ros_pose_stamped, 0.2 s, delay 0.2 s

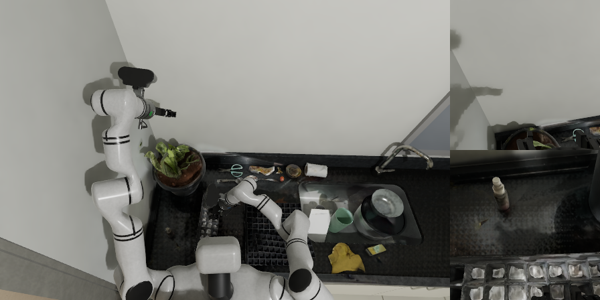R 351 60 103, 3 41 -91, 100 -8 0, 32. L 520 220 592, 61 -9 -79, -15 -99 0, 62. Camera -91 -10 1283, 56 2 -83, 3 -100 0
right_pose: {position: {x: 0.3513, y: 0.0604, z: 0.1025}, orientation: {x: -0.717, y: -0.664, z: -0.154, w: 0.145}}
right_gripper: {position: 0.0319}
left_pose: {position: {x: 0.5197, y: 0.2199, z: 0.5925}, orientation: {x: 0.942, y: -0.073, z: 0.326, w: 0.024}}
left_gripper: {position: 0.0620}

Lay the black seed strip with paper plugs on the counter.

right_pose: {position: {x: 0.3428, y: 0.0910, z: 0.0706}, orientation: {x: -0.684, y: -0.697, z: -0.147, w: 0.156}}
right_gripper: {position: 0.0121}
